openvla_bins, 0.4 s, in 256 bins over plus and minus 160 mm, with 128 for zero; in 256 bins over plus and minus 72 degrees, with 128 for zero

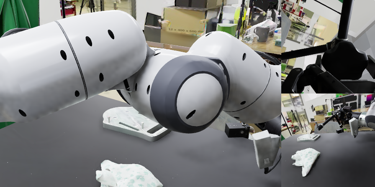R 304 13 917, -43 -51 75, -31 -69 -65, 74. Camera 566, 0 -93 -38

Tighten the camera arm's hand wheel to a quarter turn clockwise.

129 128 128 110 103 163 99
